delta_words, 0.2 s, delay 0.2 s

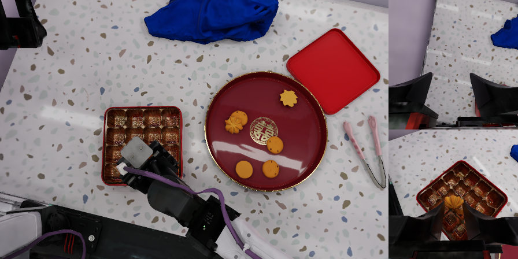R -113 648 78, -66 41 63, 68 -2 73, 43. L -336 516 309, 1 72 70, 100 -1 -1, 89. Camera 735, 1 98 21, 100 -1 0

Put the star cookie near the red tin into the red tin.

R left 17 up 25 away 6 tipaway 3 cw 1 tipleft 6 close 12 L right 0 tipaway 0
